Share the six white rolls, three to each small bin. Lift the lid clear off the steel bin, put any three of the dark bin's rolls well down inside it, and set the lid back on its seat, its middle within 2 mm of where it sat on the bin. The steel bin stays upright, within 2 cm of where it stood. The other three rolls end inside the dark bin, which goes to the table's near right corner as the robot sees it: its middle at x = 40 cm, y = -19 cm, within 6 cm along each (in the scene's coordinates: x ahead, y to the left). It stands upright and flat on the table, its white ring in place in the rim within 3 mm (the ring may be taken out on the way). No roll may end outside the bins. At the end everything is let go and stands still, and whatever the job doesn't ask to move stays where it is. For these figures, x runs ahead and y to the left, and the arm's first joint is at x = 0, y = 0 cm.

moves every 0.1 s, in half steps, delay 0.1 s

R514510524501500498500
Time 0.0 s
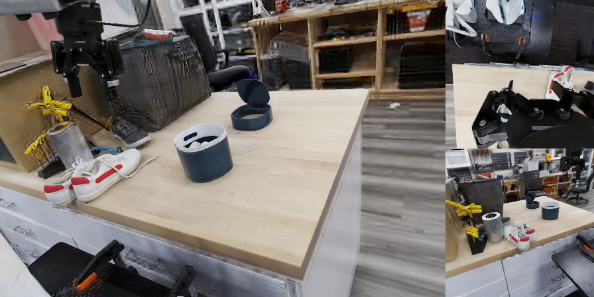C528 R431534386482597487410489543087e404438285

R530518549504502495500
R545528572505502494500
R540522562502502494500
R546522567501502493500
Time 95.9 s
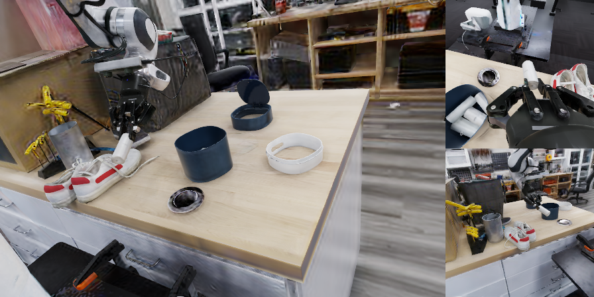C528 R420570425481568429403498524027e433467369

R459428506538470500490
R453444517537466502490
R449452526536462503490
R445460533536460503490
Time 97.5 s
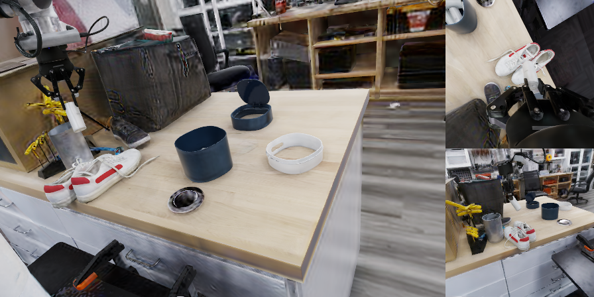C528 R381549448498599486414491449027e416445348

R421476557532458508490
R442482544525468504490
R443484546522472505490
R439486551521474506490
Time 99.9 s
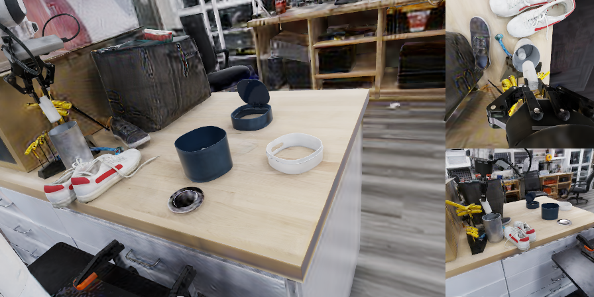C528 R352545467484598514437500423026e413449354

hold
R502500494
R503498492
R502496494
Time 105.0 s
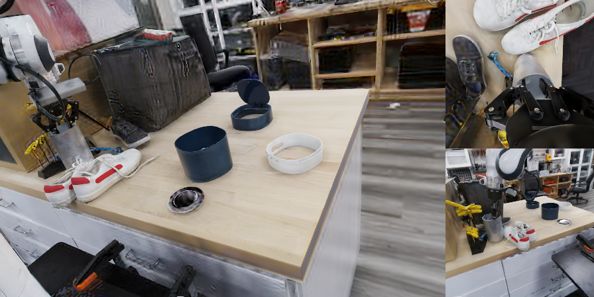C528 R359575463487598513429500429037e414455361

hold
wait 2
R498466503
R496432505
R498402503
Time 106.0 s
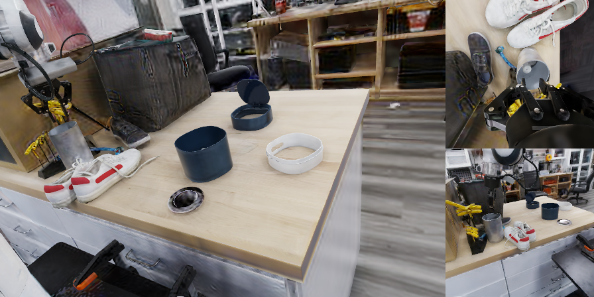C528 R360559465488598516428502431037e414450355

R573482456493496502500
R578496450493494502500
R583500444493494502500
R561498452494494501500
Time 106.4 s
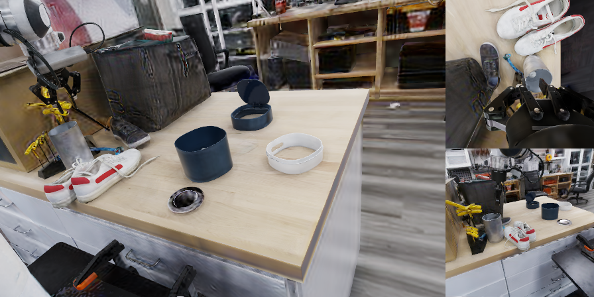C528 R372556463488598515428502431037e416446349

R563496453496494502500
R564496451496494502500
R576496450496494502500
R559496458497494500500
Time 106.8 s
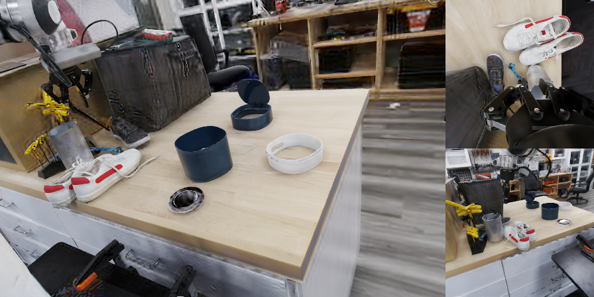C528 R383555458488598514428501431037e417443344

R562500457497494500504
R565502457497492500500
R576506453497492500500
R558504462497492500500
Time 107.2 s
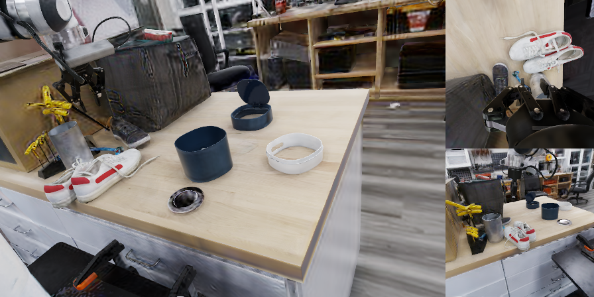C528 R394556454489599513429501430041e418441340

R564506461497492500500
R567508461496492499500
R578512460496490499500
R559508465494492501500
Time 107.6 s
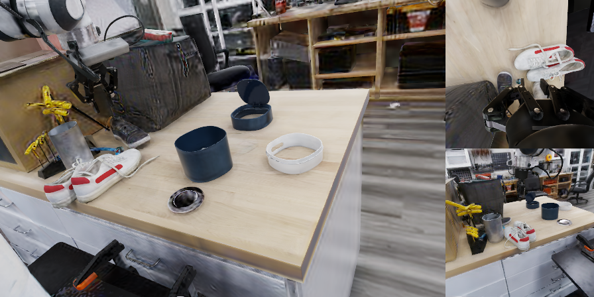C528 R405557451491599512430502428041e419440337

R561510465494492501500
R564510461494490501500
R575512457493488499500
R557508464493490499500
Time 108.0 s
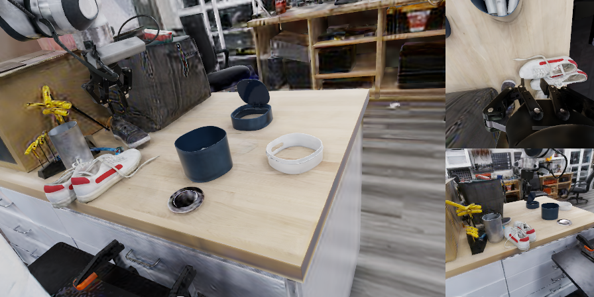C528 R416559448492599510432503427041e420439335

R560510463493490499500
R564510461493490499500
R575514457491488498500
R560510463493490499500
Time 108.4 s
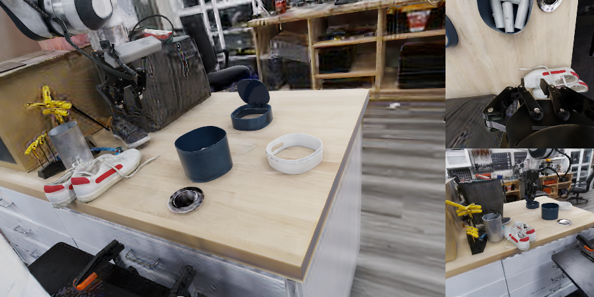C528 R426561444494599509434502425041e421439335

R563510463494490498500
R568512462492488497500
R579514458491488495500
R563512463492488497500
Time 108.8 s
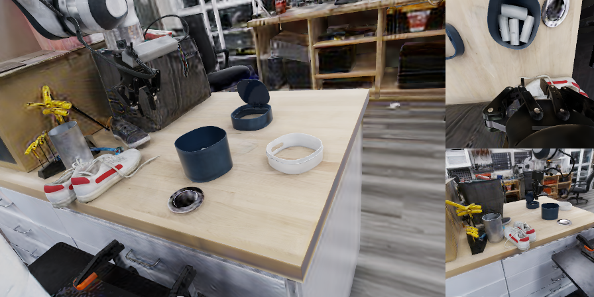C528 R437563441495600507435502424041e423439334

R566514466492488497500
R569516465492488497500
R574518465492488497500
R561516469491488498500
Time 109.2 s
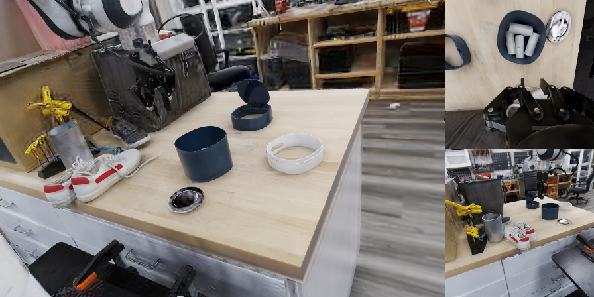C528 R448564437498600505437503422041e425439334

R554518471493488499500
R544518477493488499500
R539518480493490499500
R535516482493490499500
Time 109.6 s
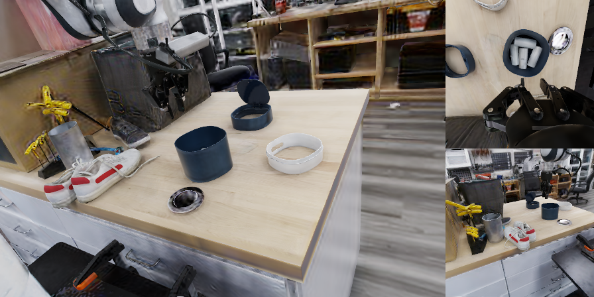C528 R457565434500600504439503420041e427440333

R530514485494492501500
R526514487494492501500
R523512490494492501500
R520512491493492502500
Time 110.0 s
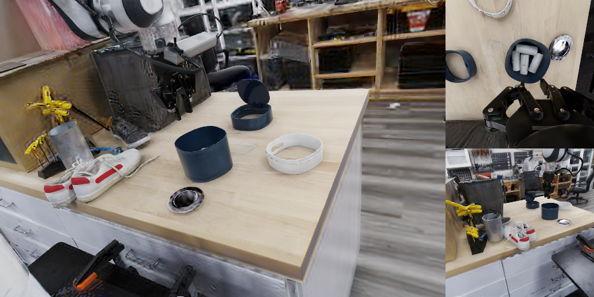C528 R461566432501600503440503420041e428440333

R519512492495492503500
R521512493495492503500
R517510495495492503500
R511510499496492502500
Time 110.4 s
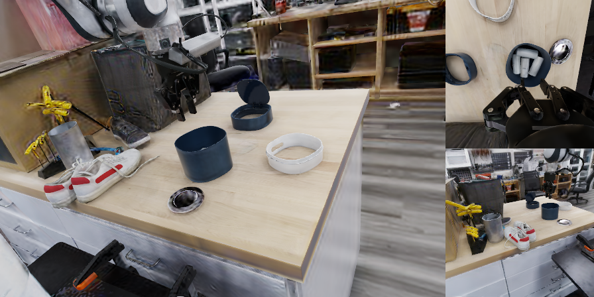C528 R464567430501600502441502419041e429440333

R506508502496492502500
R503508502496492502500
R503506502496494502500
R503506502496494502500
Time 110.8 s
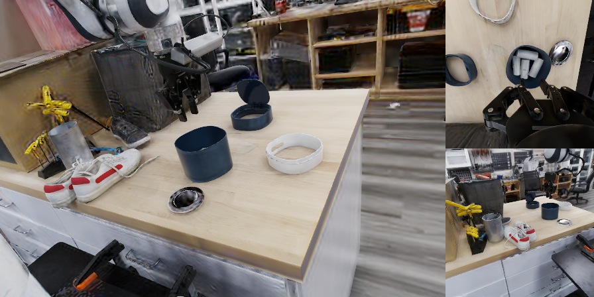C528 R464567430502600502441502419041e429440334

R502506504498494503500
R500504503
hold
hold
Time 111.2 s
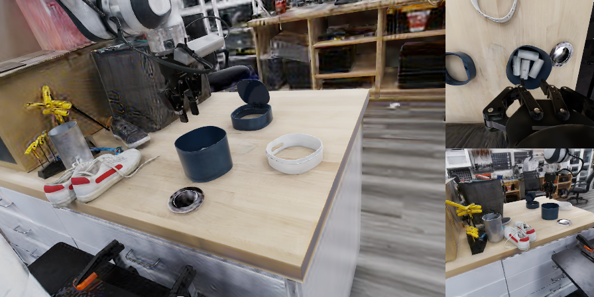C528 R465568430501600501444501417041e430441334

hold
R496498499
R496498499
hold
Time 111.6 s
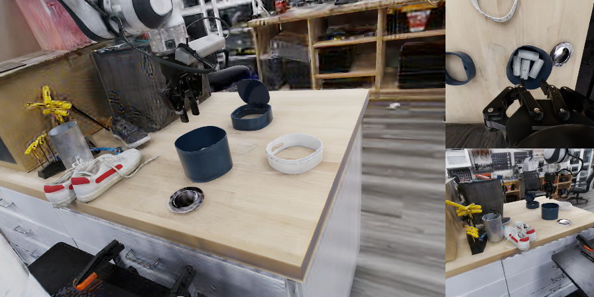C528 R465568431500600500444501417041e430441335

hold
hold
R504524498503500505495
R508550496505496509495
R510572497508496512500
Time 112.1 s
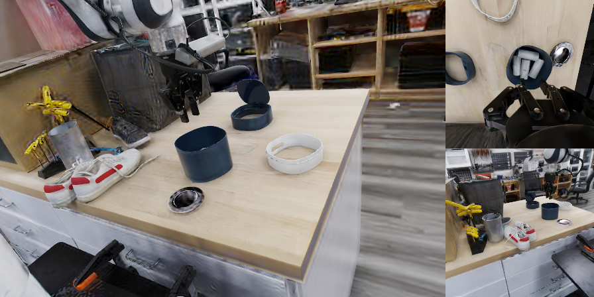C528 R465569430500600500444500417038e431441335

R512588502511496512500
R506590502511498509500
R502586504509498505500
R498580506506500502500
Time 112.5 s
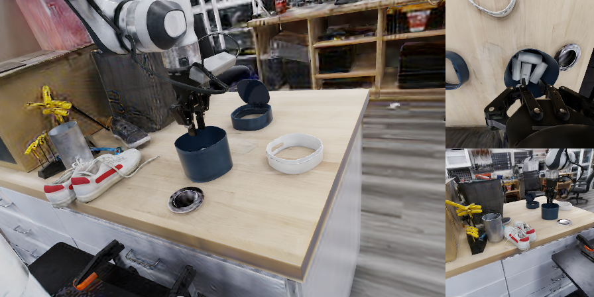C528 R467580430494600502446499416036e437444339

R499576504
R502574504
R506570502505500497500
R506558502504500495500
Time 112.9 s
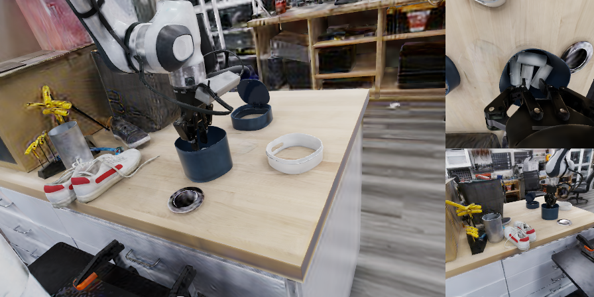C528 R466590430492600504446498416036e442448343

R506550502504500495500
R506540502502498494500
R506534505503500492500
R506528505503500492500
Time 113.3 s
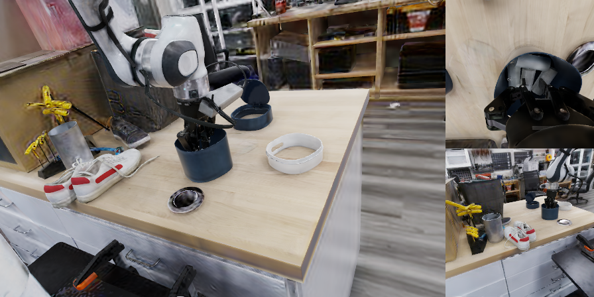C528 R466596429491600504446498416036e445451346

R506528505503500492500
R506528505502500494500
R506528502502502494500
R504530501
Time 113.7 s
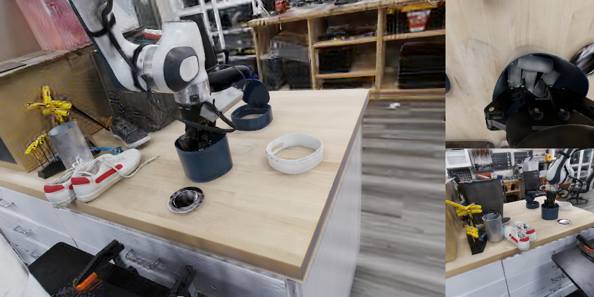C528 R466599429492600504447499415036e445452348

R505526504502502494500
R505520504502502494500
R505516504
R505514504
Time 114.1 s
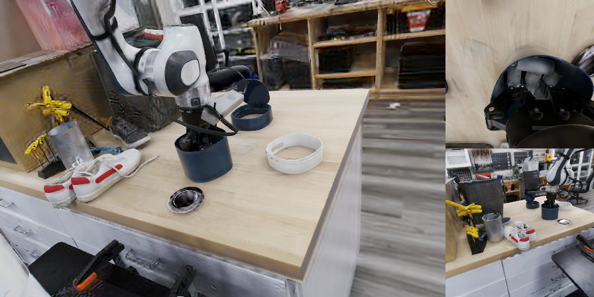C528 R466601429492600505447499415036e446453349

R505514504
R505514504
R503514502
R500512500
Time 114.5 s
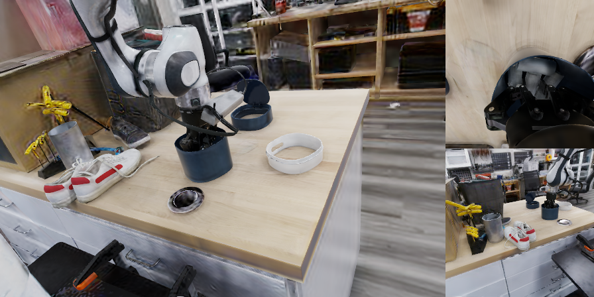C528 R467601430493600505447501415036e446454349

R498508499
R498504499
hold
hold
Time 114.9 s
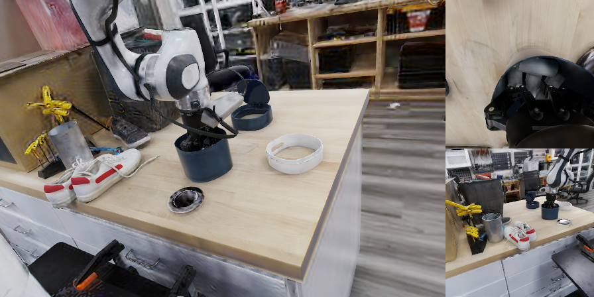C528 R467602430494600505446501416036e446454350

hold
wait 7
R498498499500500500463
R498498499500500500463
R498498499500500500465
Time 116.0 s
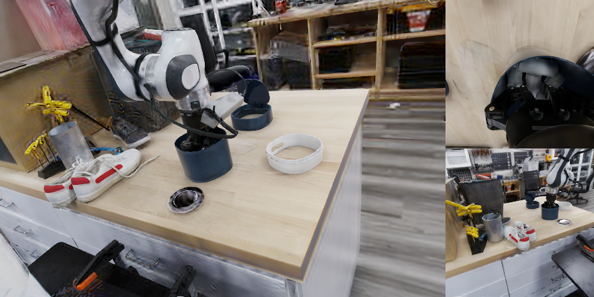C528 R467603430494600505446501416032e446454350

R498498499500500500470
R498498499500500500470
R498498499500500500470
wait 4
R498468499
R498438499
R500408497
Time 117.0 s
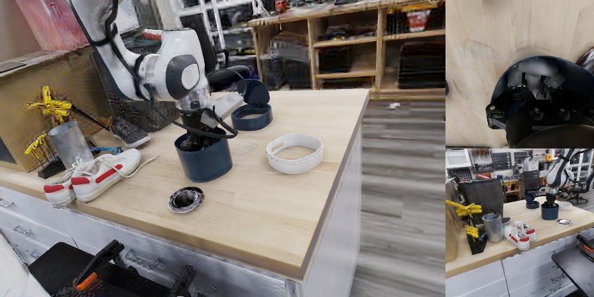C528 R467602430494600506447502416029e445454349

R501386496
R502376491
R499374489
R491378485498504503490
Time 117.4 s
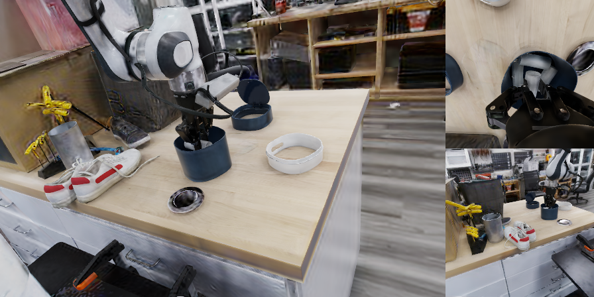C528 R467589432496600506446503416029e441448344

R485384483496506505490
R471412479496520505490
R455440477496532505490
R442470474496542505490
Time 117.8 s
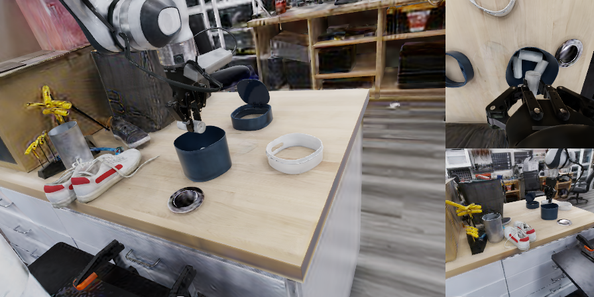C528 R465575431497600505441502419029e433442337

R432486474495548503490
R429492477496552502490
R430492482497554500490
R433492485498554499490
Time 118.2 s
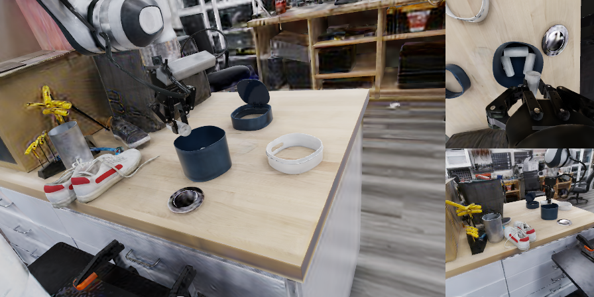C528 R456574427497600503424500435029e428440334

R437492486498554499490
R440494485498554499490
R441496484500554497490
R443500482500554497490
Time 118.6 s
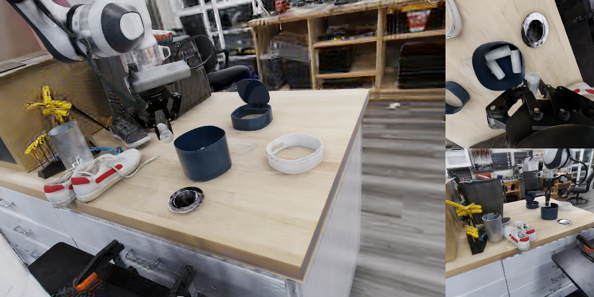C528 R445575425498600501409498458029e424439332

R442504479501554496490
R444512474501554496490
R446518472501552496490
R446530465502552497490
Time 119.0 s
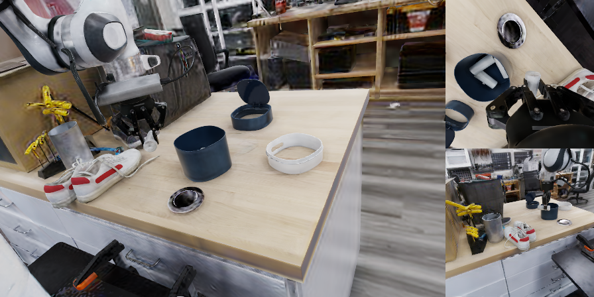C528 R436578422499600501401499484029e421438331

R447540460505552497490
R465528470504538498490
R468534467504534498490
R469540468507534498490
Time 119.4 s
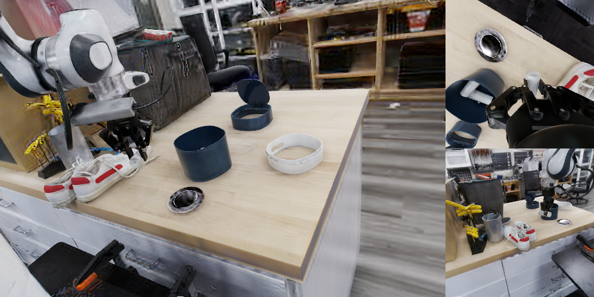C528 R427584416500600502400500508029e419438331

R471542469507532498490
R470548471506528499490
R475548477503524500490
R483546486503522500490
